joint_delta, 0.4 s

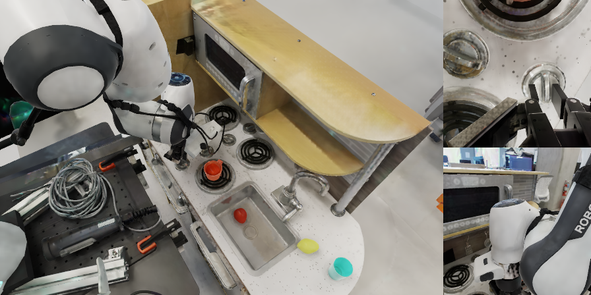R joints -7 56 16 -115 -43 161 -71, 492 139 92, -7 -1 -100, -89 -44 7, 23. Camera 329 -398 912, 30 51 -81, 86 -51 0

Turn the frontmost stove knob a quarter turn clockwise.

R497492501491502500503477
